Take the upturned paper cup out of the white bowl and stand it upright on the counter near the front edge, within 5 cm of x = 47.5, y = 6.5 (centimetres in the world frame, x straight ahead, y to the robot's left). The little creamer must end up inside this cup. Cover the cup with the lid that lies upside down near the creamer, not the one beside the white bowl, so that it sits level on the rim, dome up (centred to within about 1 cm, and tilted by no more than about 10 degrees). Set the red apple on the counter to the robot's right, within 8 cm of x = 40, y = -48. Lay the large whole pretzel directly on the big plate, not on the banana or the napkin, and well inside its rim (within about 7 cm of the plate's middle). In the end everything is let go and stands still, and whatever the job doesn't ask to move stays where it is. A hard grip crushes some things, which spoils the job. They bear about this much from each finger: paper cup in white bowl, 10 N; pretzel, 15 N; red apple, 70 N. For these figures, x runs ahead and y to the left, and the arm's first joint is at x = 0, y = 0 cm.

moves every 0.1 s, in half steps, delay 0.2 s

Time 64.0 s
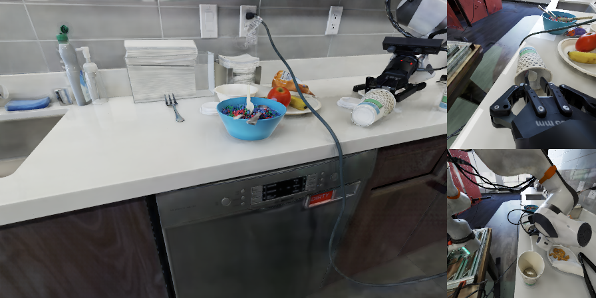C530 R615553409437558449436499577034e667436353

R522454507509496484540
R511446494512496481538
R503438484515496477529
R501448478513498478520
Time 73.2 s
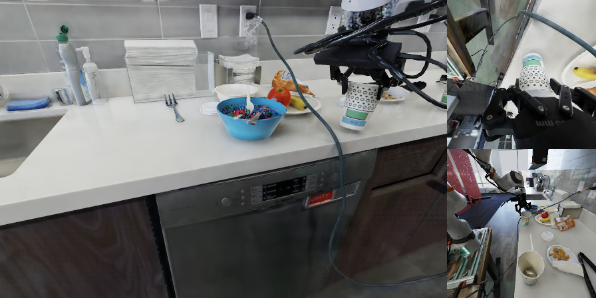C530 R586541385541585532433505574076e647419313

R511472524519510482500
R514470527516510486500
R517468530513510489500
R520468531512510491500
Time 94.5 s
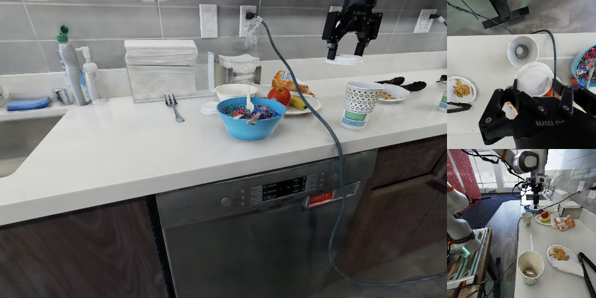C530 R580523403499600500404499472083e652418315

R549514443
R555512441
R550506450
R544506458506498498490
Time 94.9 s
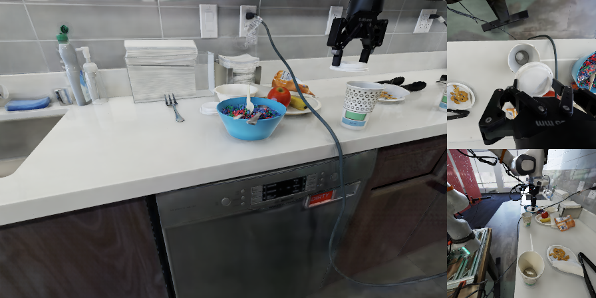C530 R583527397499600498404498472083e653417312

R539508466
R531508476
R523510483
R517510487
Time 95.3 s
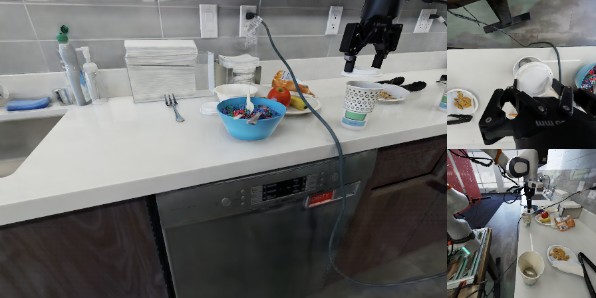C530 R588529392500600499404499471083e654416305

R512506491
R509508495
R507508495
R506506498
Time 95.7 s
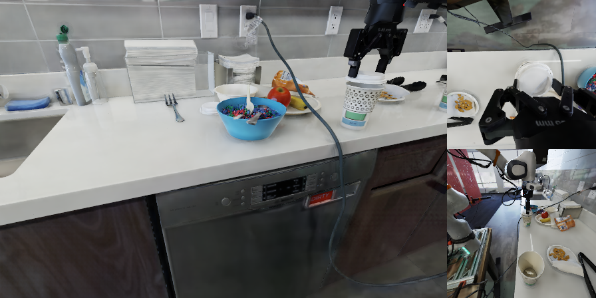C530 R589531391500600499404500471083e654416304

R506506498
R504508499
R502508499
R502506499
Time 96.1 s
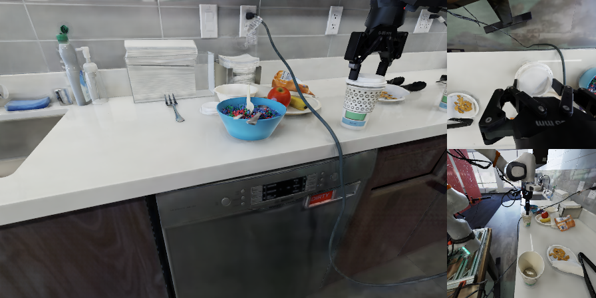C530 R590533390500600500404500472083e654416304

R502504499
hold
hold
hold
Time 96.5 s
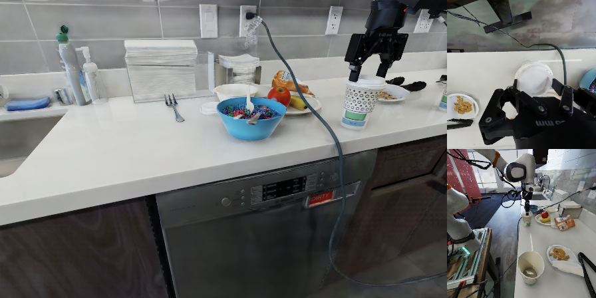C530 R590534390500600500404500472083e654416304

hold
hold
hold
hold
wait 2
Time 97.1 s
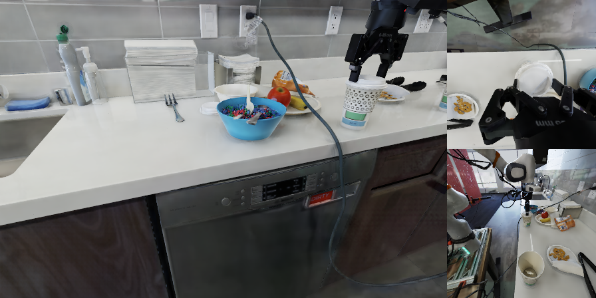C530 R590534390499600500404499472083e654416304

hold
hold
R501500502499500498514
R501500502499500498506
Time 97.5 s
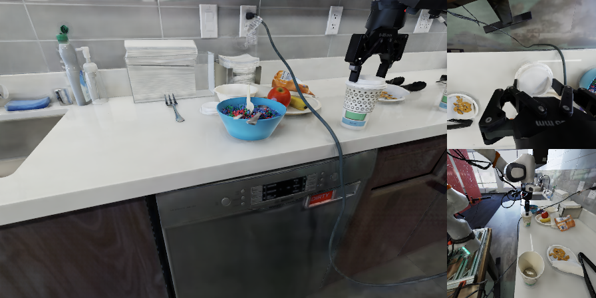C530 R590534390499600500404499471083e654416304

R501500502499500498506
hold
hold
hold
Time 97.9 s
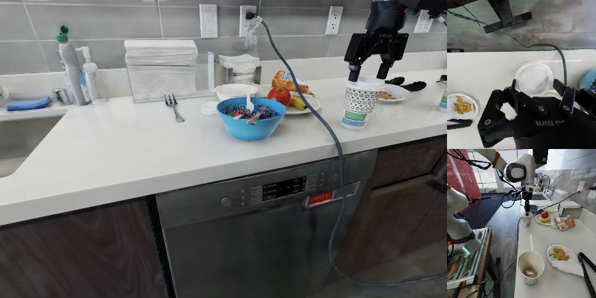C530 R590534390500600500404500471088e654416304

hold
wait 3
R500490500
R499482498
R496466501499498498500
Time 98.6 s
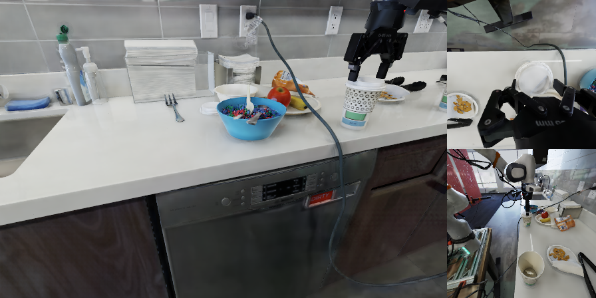C530 R590534391500600500404500471088e654416304

R492452503499494496500
R478448510498484490500
R466450517497474486500
R447464524496462484500
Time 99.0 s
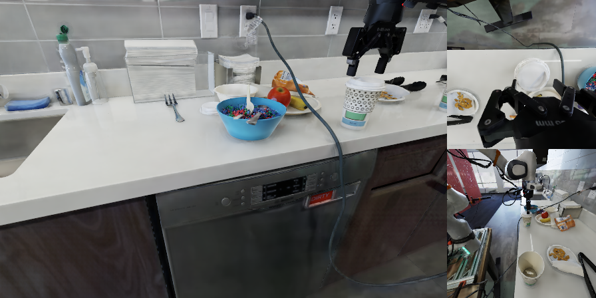C530 R589530392501600500405501470088e654416305

R431478532493454481500
R419492534491450480500
R411500537489450481500
R404506535489450481500
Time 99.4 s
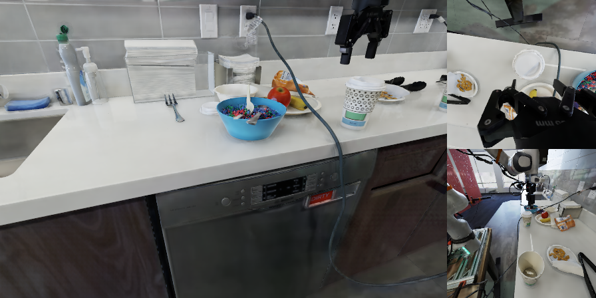C530 R583523396510599503412510454088e652417311

R399510533489450481500
R420508521490462484500
R419508517490462484500
R417506518490460484500
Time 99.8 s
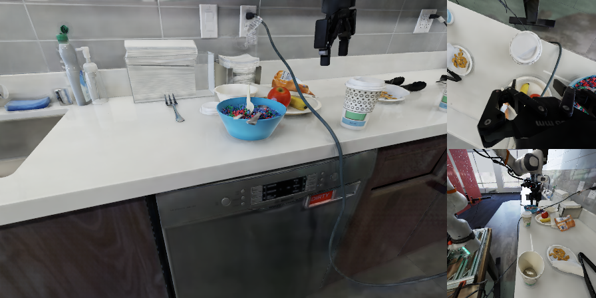C530 R569525401521598504428518433088e645423327

R430502513491466488500
R420504515491464486500
R415506519490460484500
R427502516491466488500
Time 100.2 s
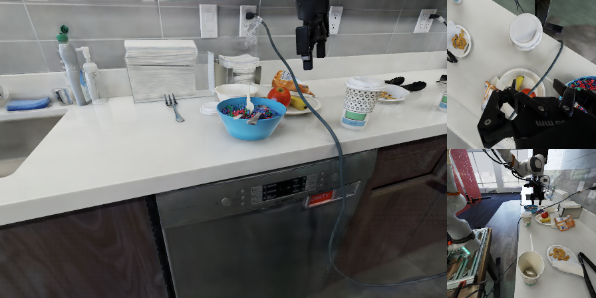C530 R561526404527596507440522423088e639429336

R427512527491466488500
R430518541491464486500
R438516544491466486500
R444520544490470489500
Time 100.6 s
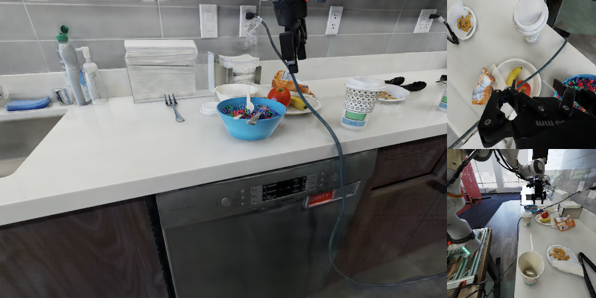C530 R551528407533594510455525414088e630438342

R451518541490474491500
R459512539491478493500
R465506532493482494500
R469502526494484496500
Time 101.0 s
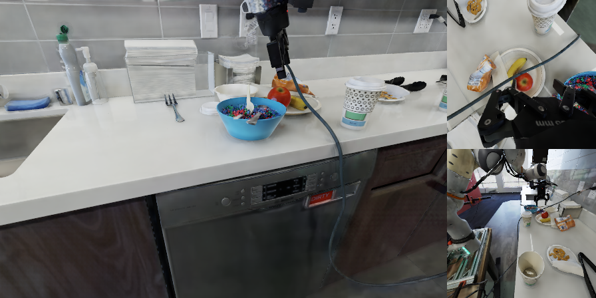C530 R544533415538592514470526408088e621449348

R473498519495486498500
R478496515495486498500
R479494512495488498500
R481494511495488498500
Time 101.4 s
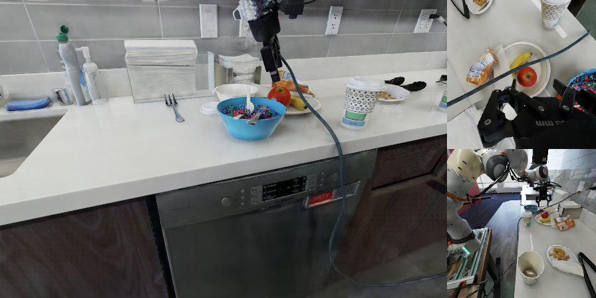C530 R542536419539591515475526407088e616456349

R481494511495488498500
R483494511495488498500
R485492506495490498500
R488490502496492500500
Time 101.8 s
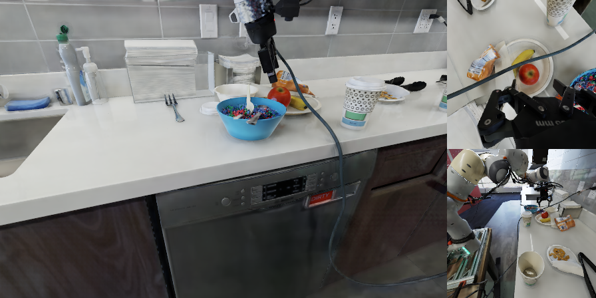C530 R540537421540590516478526406088e614459350

R489488498494494500500
R492486496494494500500
R492486496496494501500
R492486496496494501500
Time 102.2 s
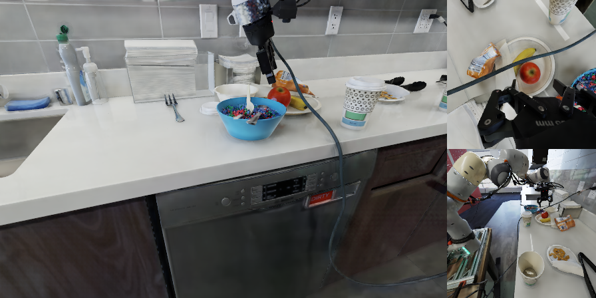C530 R540537422540590516479526406088e613461350

R493488494496494501500
R496492495
R498496494
R500498496
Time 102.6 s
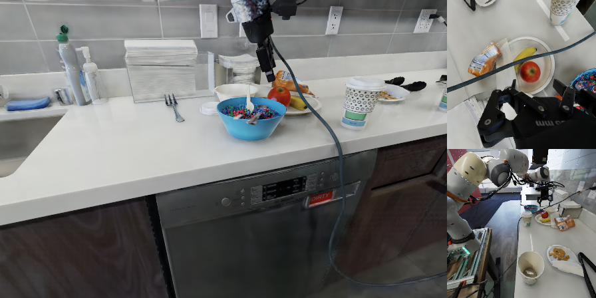C530 R539535422540590516482525405088e612462349

R500500496
R502500495
hold
hold
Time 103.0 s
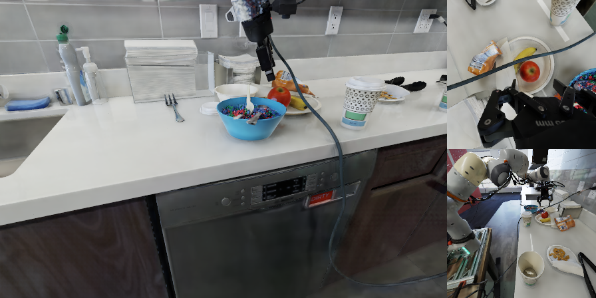C530 R539535422539591516482524405088e612462349

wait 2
R505506502
R508514504
R515534507
R521554509
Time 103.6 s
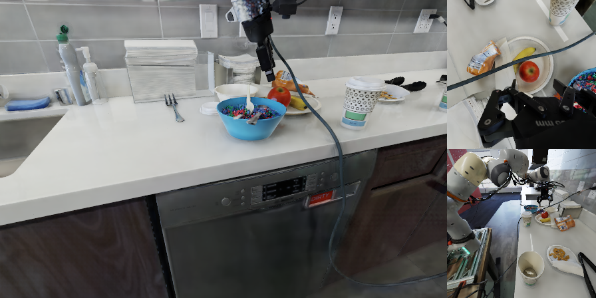C530 R539536422539591515482524405088e612462350

R526572514
R525576516
R522566513
R516558509
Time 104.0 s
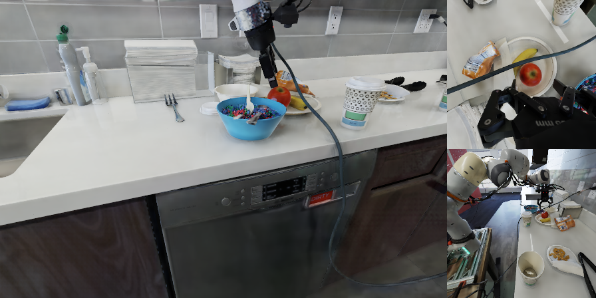C530 R543543423541590515483523404088e614462351

R511548507
R508542504504502505500
R505538502504502505500
R503532503504502505500
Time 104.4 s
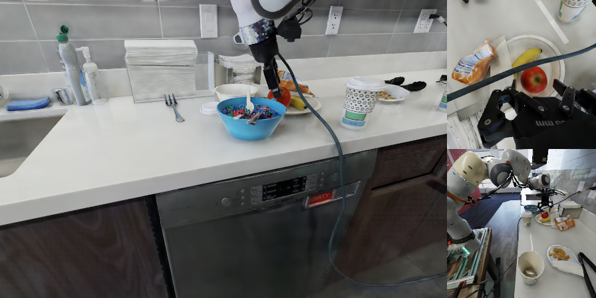C530 R546549425541590514483523404088e615462352

R503530503504502505500
R501528504504502505500
R501526504504502505500
R499524503504502505500
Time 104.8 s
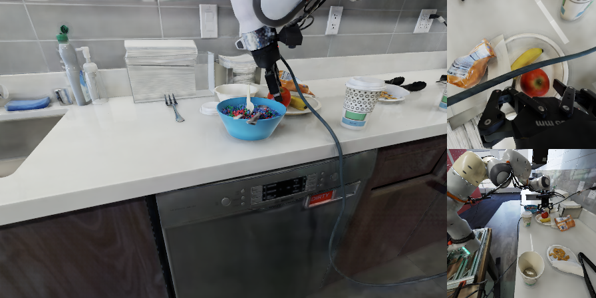C530 R547553425541590514482523404088e616462353

R499524503504502505500
R496520501504500505500
R494518502504500505500
R494516502504500505500
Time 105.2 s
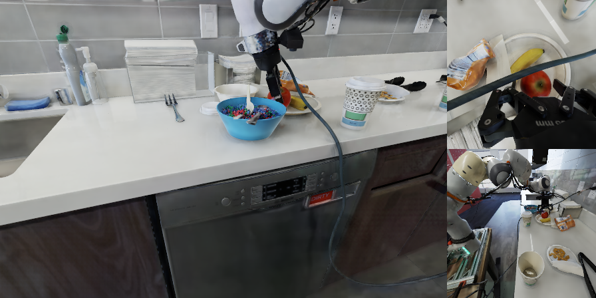C530 R548555425541590513482522404088e616462354

R494514502504502505500
R492512503504502505500
R492512503504502505500
R494510502
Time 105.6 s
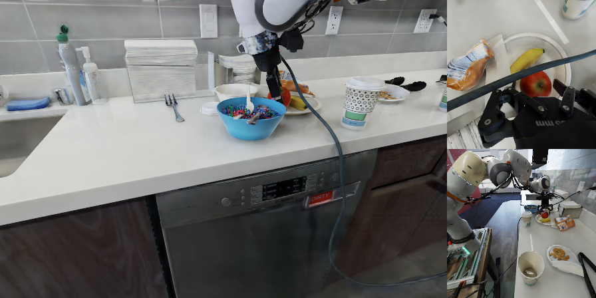C530 R548555425541590514482523404088e617462354

R498508501
hold
hold
R500496500
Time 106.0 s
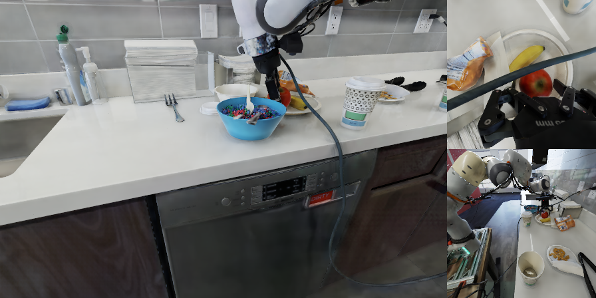C530 R547557426539591514481523405088e617462354

R498496501
R500496500
hold
hold
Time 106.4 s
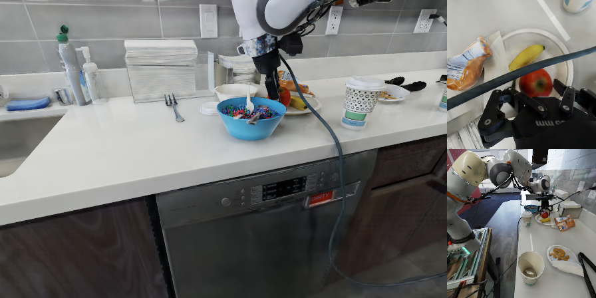C530 R547557426539591515481524405088e617462354

hold
R502498499502500499462
R502498499502500499462
R502498499500500500465
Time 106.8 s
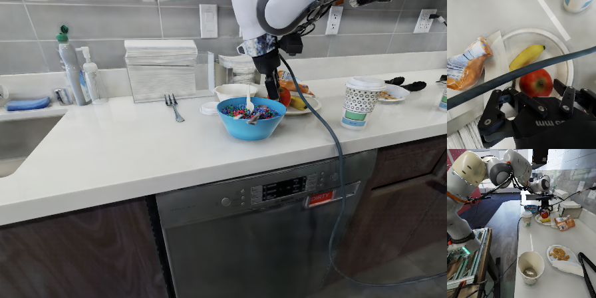C530 R547557426539591515481524405085e617462354

R500498500500500500474
R500500500500500500479
R500500500500500500479
R500500500500500500479
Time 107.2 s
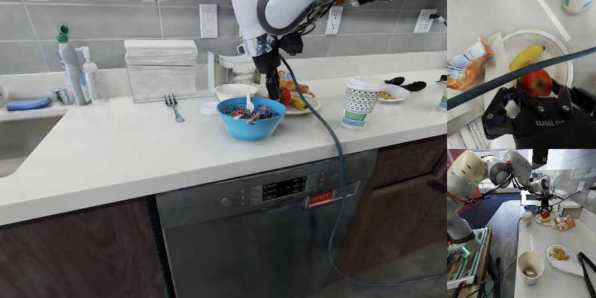C530 R547556426539591515481524405072e617461354

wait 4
R500494500
R497488499
R490464495
R480440492
R467404485
R455376476
R456358467
R459350460493498498490
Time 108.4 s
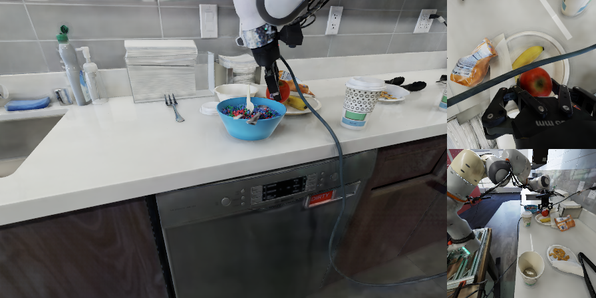C530 R545549426539591517481526405072e617459352

R478358457493498498490
R495370457491498499490
R506400464491500499490
R510424471491500499490
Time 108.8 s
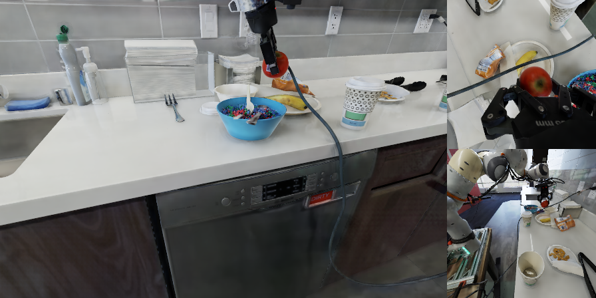C530 R540525420539590519481528406072e615455347

R507456478490498497490
R502480482490498497490
R499494485490498497490
R497498486491498499490
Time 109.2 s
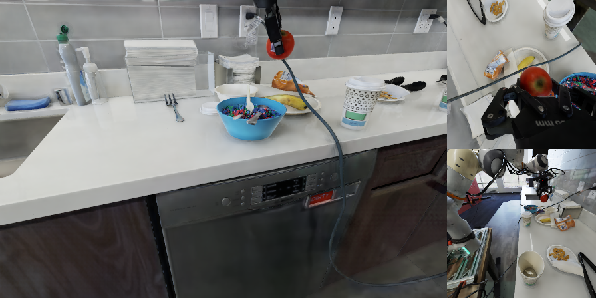C530 R542516418539590519480528406072e616451345

R495498487491498499490
R495498487491498499490
R497496491493498498490
R494496496
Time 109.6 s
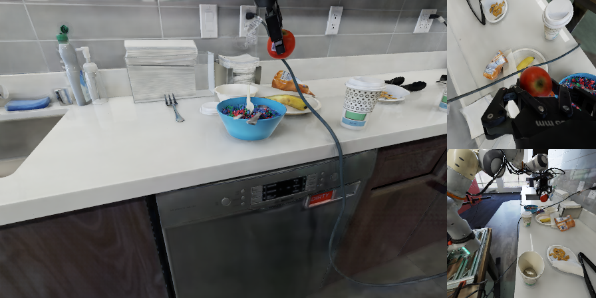C530 R542516417539590517481526405072e616451345

R494500502
R495504504
R498504505
R500502504
